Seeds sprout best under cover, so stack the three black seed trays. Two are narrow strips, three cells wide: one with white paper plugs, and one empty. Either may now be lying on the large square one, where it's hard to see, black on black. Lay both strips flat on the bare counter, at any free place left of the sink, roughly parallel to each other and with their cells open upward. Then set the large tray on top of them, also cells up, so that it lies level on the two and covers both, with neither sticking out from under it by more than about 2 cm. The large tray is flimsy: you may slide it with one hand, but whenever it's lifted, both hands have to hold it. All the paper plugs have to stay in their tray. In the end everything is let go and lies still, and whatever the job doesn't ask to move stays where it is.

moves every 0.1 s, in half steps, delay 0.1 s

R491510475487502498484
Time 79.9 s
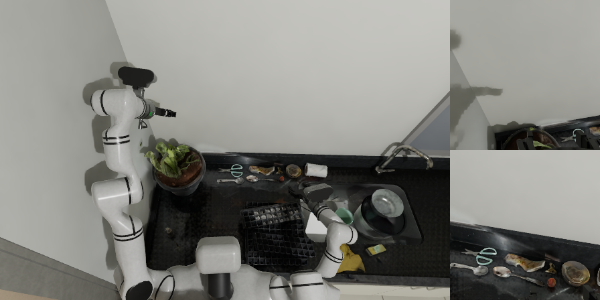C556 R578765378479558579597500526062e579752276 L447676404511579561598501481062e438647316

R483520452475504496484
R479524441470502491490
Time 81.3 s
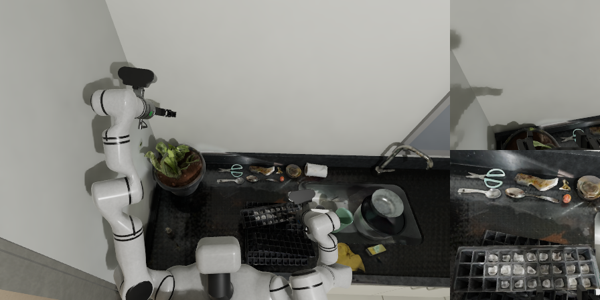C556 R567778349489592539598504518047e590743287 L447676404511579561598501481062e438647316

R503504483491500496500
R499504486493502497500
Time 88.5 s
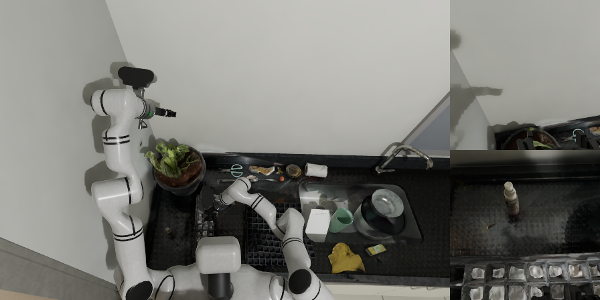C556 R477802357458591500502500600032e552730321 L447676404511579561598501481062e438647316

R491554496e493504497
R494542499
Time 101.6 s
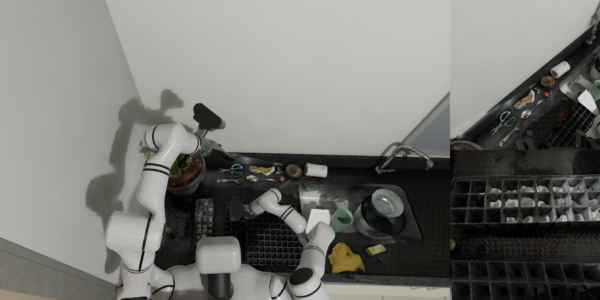C556 R510813352462592501502499600042e578735311 L501692373542581541570500428062e458634287

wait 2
R502490500
R502478500
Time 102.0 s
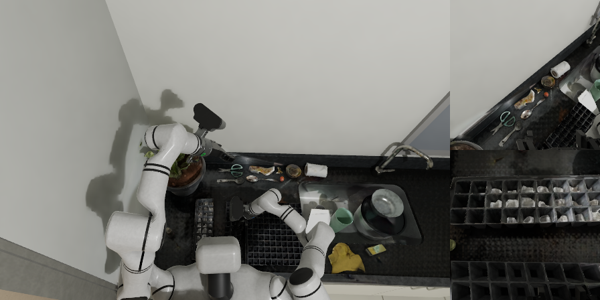C556 R510812351462592501501499600043e578735311 L501692373542581541570500429062e458634287

R504468501
R502466502
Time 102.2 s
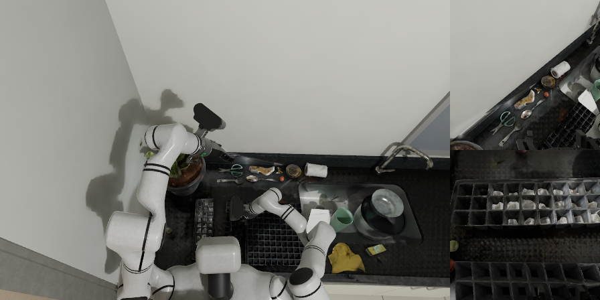C556 R510809351461592501501499600043e579734311 L501692373542581541570500429062e458634287

R502468502
R502472502
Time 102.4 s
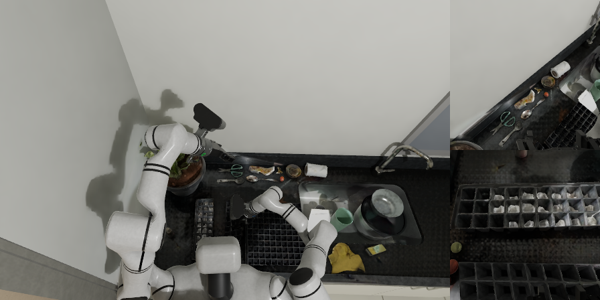C556 R510806351461592501501499600043e580733312 L501692373542581541570500429062e458634287

R502476502
R502480502
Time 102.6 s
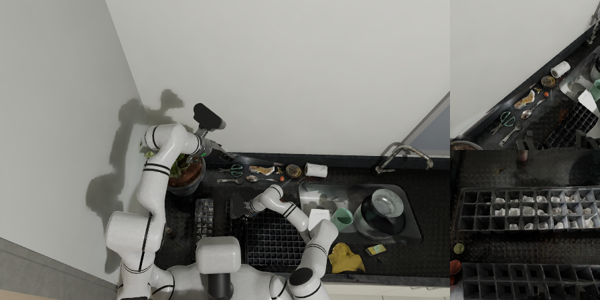C556 R510804351461592501501499600043e580732312 L501692373542581541570500429062e458634287

R500484502
R502486502 Le488496500
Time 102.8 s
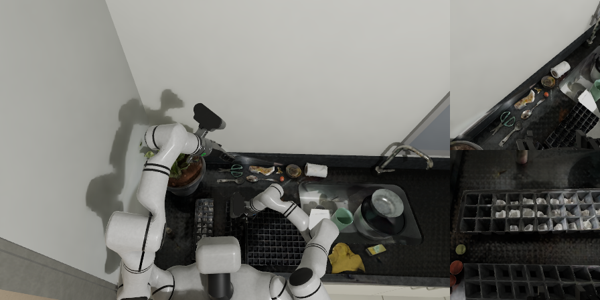C556 R510802352461592501501499600043e580731313 L501692373542581541570500429062e458634287

R502488500 Le488496500
R502488502 L498496502
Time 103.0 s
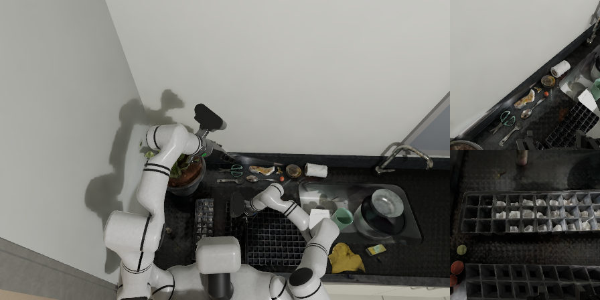C556 R510801351461592501501499600043e580731313 L501692373542581541570500428062e457634287

R500486502
R500490502
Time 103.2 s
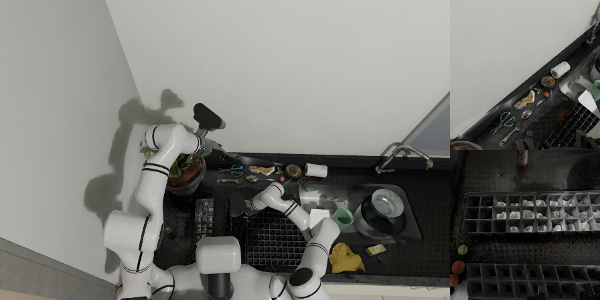C556 R510800352461592501501499600043e581730313 L501692373542581541570500429062e457634287

hold
hold
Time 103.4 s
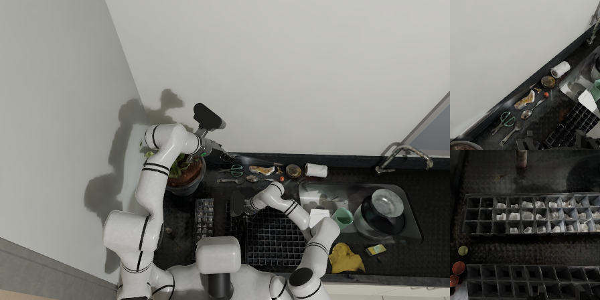C556 R510799352461592501501499600043e581730314 L501692373541581541570500428062e457634287

hold
hold
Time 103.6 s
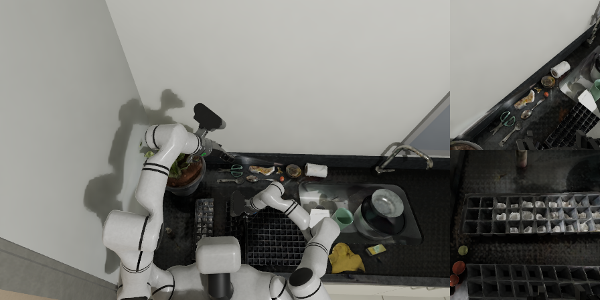C556 R510799352462592501501499600043e581730314 L501692373541581541570500428062e457634287

hold
R524500496500514500500 L507526493500506500483
